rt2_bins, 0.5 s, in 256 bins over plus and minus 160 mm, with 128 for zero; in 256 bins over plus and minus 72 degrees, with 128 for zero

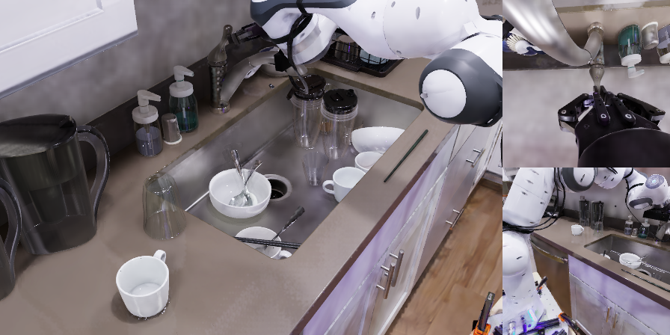R 879 -114 222, 86 10 -51, -11 99 1, 12. Camera -15 687 768, 56 -54 -62, -69 -72 0

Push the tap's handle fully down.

0 135 129 154 128 122 128 238
